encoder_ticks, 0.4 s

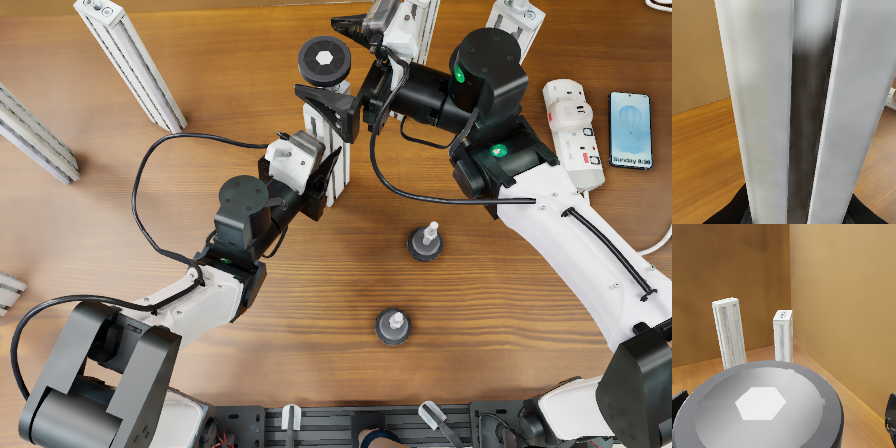R joints 24 93 72 19 -41 1, 400 48 368, 42 91 -2, 91 -42 -3, 93. L joints -22 90 29 49 13 2, 381 50 177, 80 -57 -19, -58 -81 0, 30. Camera 28 32 911, 31 1 -95, -2 -100 -2
2318,3102,2862,2266,1579,2057,93,1794,3069,2379,2604,2194,2075,30

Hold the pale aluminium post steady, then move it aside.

2252,3298,3101,2205,1101,2024,94,1794,3069,2379,2604,2194,2075,14
